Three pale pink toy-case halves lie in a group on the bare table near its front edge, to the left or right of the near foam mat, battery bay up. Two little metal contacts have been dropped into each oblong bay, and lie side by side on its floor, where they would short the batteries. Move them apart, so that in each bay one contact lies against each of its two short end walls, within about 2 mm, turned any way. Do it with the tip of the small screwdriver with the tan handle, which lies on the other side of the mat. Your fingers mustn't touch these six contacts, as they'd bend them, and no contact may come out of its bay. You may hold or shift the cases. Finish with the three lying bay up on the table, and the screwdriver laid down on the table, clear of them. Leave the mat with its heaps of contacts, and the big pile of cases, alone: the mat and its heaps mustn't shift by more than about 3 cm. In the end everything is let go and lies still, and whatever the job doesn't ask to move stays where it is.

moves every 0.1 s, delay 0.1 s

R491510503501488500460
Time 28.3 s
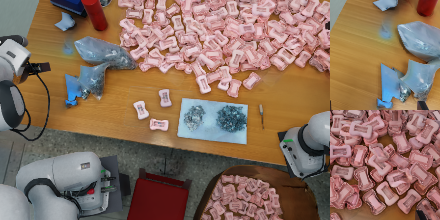C574 R651702386490588547599503515089e660660235 L391702345491588547599502515090e428660199

R483520505503476501460
R475528508504466502460
R470532511505461503467
R467533511505460504483
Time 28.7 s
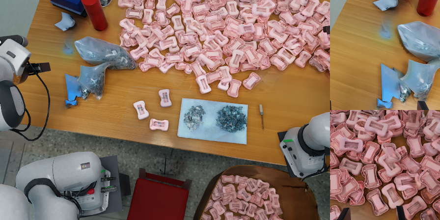C574 R647709387477586545591502541046e668659238 L391702345491588547599502515090e428660199

R468532512505460504490
R470532512505460504500
R471532512505460503500
R473531510504461503500
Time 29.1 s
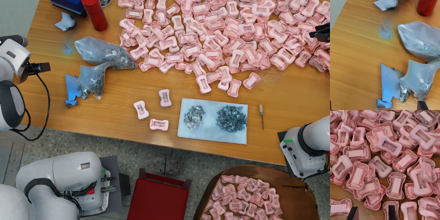C574 R638718388458583536570504572036e682657246 L391702345491588547599502515090e428660199

R474530509504461503500
R477528507504461504500
R479528504503461504500
R481528499502461504500
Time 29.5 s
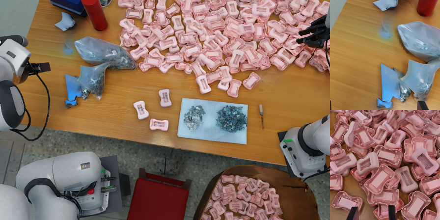C574 R630728388443580519535502594036e695654261 L391702345491588547599502515090e428660199

R482528494501460504500
R484528489500460504500
R485528486500460504500
R487528482500460503500
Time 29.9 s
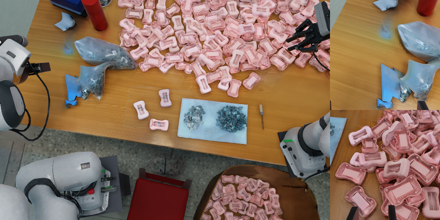C574 R624738385436576495494502600036e703652279 L391702345491588547599502515090e428660199

R489529479500460503500
R492530474499459503500
R494531471499459502500
R496531467499459502500
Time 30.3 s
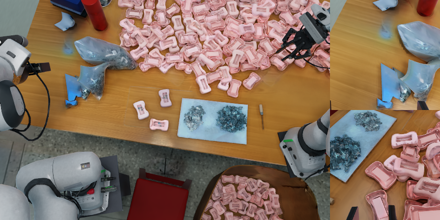C574 R619747377439572468454501589036e705651297 L391702345491588547599502515090e428660199

R496531465498459502500
R497530462498459502500
R498530461498459502500
R498531460497459501500
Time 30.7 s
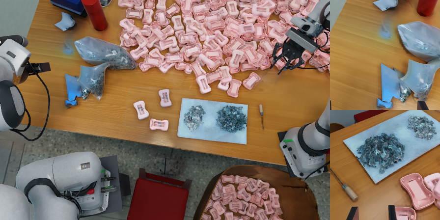C574 R616757365455569443422500563036e704652315 L391702345491588547599502515090e428660199

R498531460497459501500
R498536461497459501500
R498541461496459501500
R499552472497469501500
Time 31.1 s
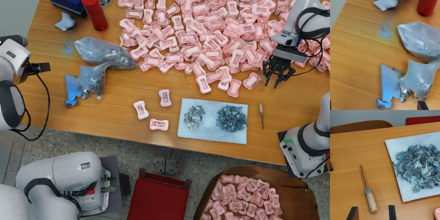C574 R614768351481566428403500526036e698655331 L391702345491588547599502515090e428660199

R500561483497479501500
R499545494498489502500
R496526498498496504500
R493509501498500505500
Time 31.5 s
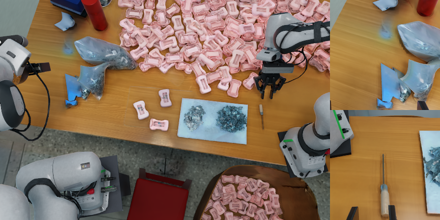C574 R616783345501565424400505502036e689658346 L391702345491588547599502515090e428660199

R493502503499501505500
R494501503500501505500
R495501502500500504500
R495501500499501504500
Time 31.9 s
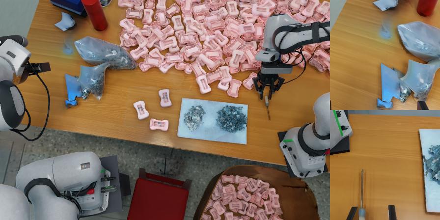C574 R615785345501565424400503502036e690661348 L391702345491588547599502515090e428660199

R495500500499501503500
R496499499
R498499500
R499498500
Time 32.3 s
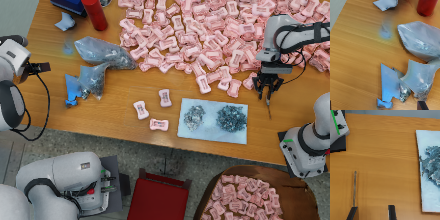C574 R614785345497564423400499503036e693664348 L391702345491588547599502515090e428660199

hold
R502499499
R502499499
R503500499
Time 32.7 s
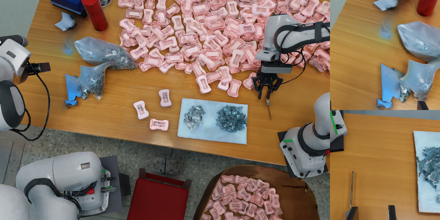C574 R613785345497564423400498502036e693665348 L391702345491588547599502515090e428660199

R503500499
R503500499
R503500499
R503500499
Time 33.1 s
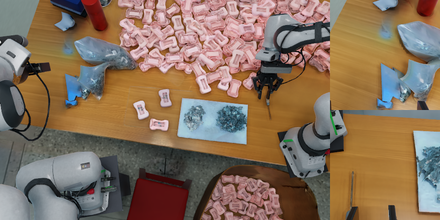C574 R613785345497564423400499503036e693664348 L391702345491588547599502515090e428660199

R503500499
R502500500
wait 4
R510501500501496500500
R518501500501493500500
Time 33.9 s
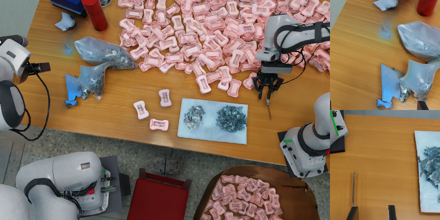C574 R614785345498564423400500502036e693664348 L391702345491588547599502515090e428660199

R522507499501492500500
R523511499500492502500
R516517499499494503500
R510521498499496503500
